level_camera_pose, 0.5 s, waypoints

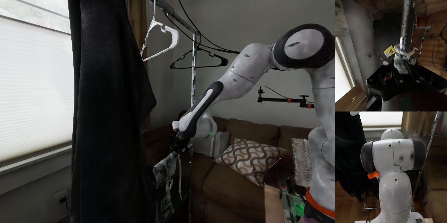R 39 393 735, -38 88 27, 72 47 -51, 36. Camera 840, 0 19 98, 100 -1 0
R510598434462588527572547449036

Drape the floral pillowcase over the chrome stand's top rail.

R510598434462588527572547449000
